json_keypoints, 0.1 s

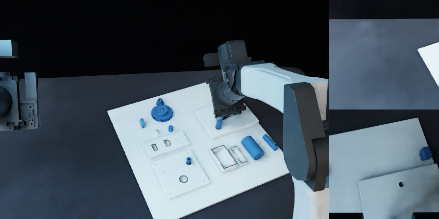R 459 -211 59, 55 5 -83, 8 -100 0, 13. L 338 243 220, 72 -3 -69, -3 -100 0, 74. Camera -119 3 709, 69 -8 -72, -10 -99 1
{"right": {"points": [393.2, -216.7, 159.4, 457.7, -194.5, 59.2, 460.4, -227.6, 59.2]}, "left": {"points": [251.5, 245.9, 303.1, 337.0, 195.9, 220.6, 339.9, 289.8, 220.3]}}

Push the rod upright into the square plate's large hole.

{"right": {"points": [381.0, -209.3, 204.3, 445.9, -191.5, 104.4, 448.2, -211.3, 104.4]}}
